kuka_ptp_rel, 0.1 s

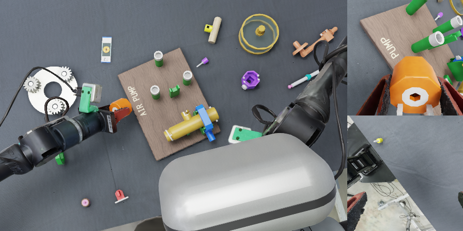R joints 31 148 -22 -8 -90 72, 170 -134 173, -11 9 -99, 80 -58 -14, 91. L joints -13 120 -53 35 31 -54, 374 160 103, 31 -67 -68, -44 -73 52, 43. Camera 166 75 1037, 17 -5 -98, -26 -96 0

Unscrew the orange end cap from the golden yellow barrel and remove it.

L: PTP_REL {A1 -0.43, A2 1.01, A3 -0.51, A4 -1.29, A5 2.91, A6 -0.60}
L: GRIP(0.0)
